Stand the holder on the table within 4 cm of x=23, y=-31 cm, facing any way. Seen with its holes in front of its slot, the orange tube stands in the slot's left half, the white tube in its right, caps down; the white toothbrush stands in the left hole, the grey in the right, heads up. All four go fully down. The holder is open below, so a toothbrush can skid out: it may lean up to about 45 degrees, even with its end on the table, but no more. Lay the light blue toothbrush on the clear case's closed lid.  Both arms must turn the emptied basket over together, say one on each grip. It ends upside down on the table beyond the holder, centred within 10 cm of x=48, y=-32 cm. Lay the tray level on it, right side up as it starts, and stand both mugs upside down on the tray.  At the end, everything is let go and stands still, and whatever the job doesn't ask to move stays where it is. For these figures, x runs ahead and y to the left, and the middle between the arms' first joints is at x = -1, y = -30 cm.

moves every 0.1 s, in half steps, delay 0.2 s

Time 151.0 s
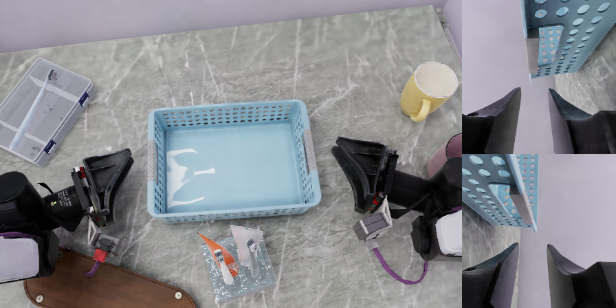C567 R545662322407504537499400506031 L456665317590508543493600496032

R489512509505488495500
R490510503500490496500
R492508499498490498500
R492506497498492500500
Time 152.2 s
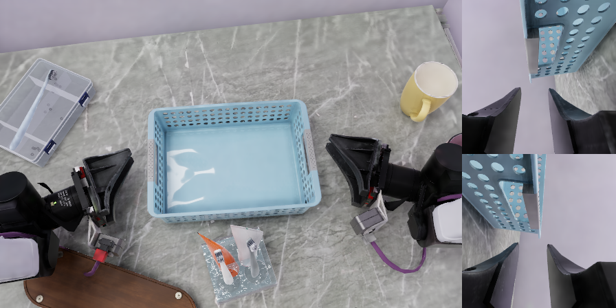C567 R543665324405506531495400502031 L456665317590508543493600496032

hold
R486502500 L516500500
R468502498 L534500502
R456500499 L546500502
R452496500 L550498504
R459492505502508500500 L544500505
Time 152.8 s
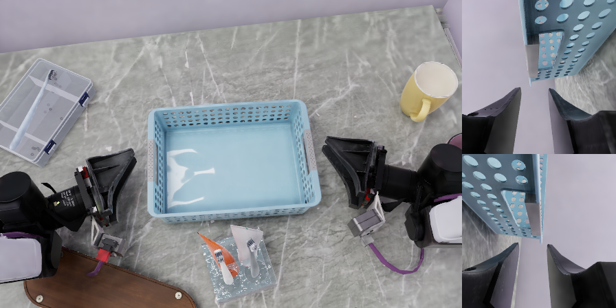C567 R540665322404506529495400503031 L459665317590508542493600496032

R465492510502510500500 L537502509
R479494510502510500500 L523504507
R493494511502510500500 L511504505
R505494513504510500500 L499504506
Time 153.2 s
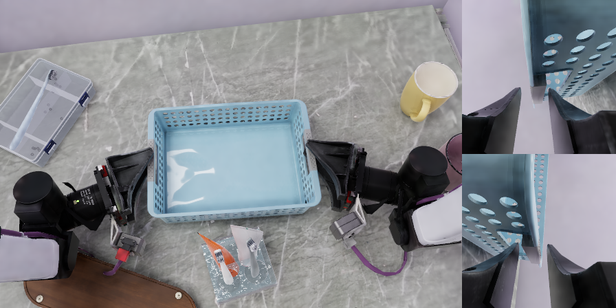C567 R532666321404506527494400504031 L467665317591508541492600497032

R507492513504510500500 L498504504
R507492511504508500500 L498504504
R505492511502508500500 L498504502
R505492509502506500500
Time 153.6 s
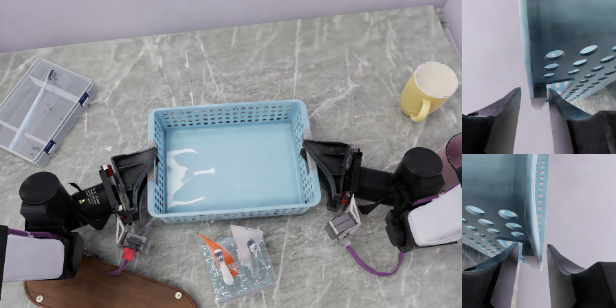C567 R532666321404507528494400504031 L468665318590508542492600496032

R503494504
R502494502
R500496500
hold
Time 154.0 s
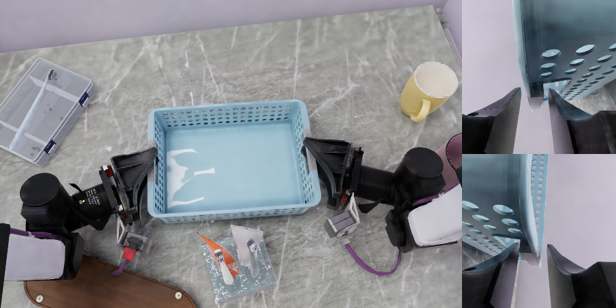C567 R532665323405506531494400503031 L468665318590508543493600496032

hold
hold
R498498496500500500468 L500500500500500500468
R500498496500500500468 L500500500500500500468
